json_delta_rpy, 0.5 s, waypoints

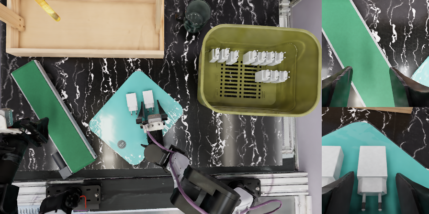R 337 14 24, 99 13 -10, 13 -99 2, 56. L 290 354 169, 81 0 -59, 0 -100 0, 51. Camera 313 0 741, 1 -4 -100, -2 -100 4

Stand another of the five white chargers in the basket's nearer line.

{"right": {"position": {"x": 3.0, "y": 4.5, "z": -3.5}, "rotation": {"roll": 0.3, "pitch": -0.5, "yaw": 0.1}}, "left": {"position": {"x": 0.3, "y": 0.2, "z": 0.0}, "rotation": {"roll": 0.0, "pitch": 0.0, "yaw": -0.1}, "grip": 0.58}}
